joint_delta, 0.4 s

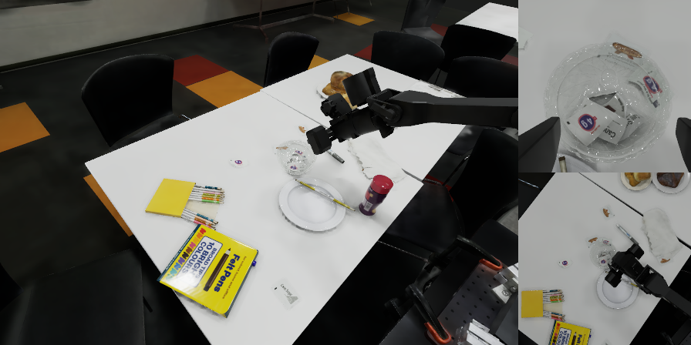R joints 3 130 104 -21 0 0, 599 27 155, 69 3 -73, 4 -100 0, 60. Camera 248 531 592, 54 -46 -71, -60 -80 7

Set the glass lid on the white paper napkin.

R500546554490500498502
